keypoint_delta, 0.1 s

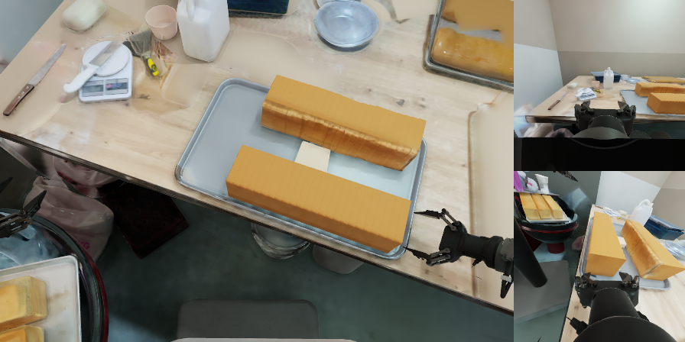R 378 873 256, -65 62 44, 36 -26 90, 89. L -490 716 307, 36 26 89, 93 -3 -37, 89. Camera 935, 0 90 43, 100 0 0

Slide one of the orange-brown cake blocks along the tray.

R498502499500500500499500500
